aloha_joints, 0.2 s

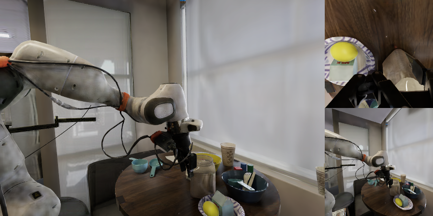R joints 35 -19 -38 -130 -15 125 8, 514 -63 129, 19 0 -98, 5 100 1, 50. Camera 167 -556 418, 45 89 -6, 89 -45 -3
[0.602, -0.334, -0.670, -2.267, -0.260, 2.181, 0.137, 0.56]

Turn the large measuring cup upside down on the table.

[0.587, -0.371, -0.554, -2.291, -0.294, 2.116, 0.355, 0.57]
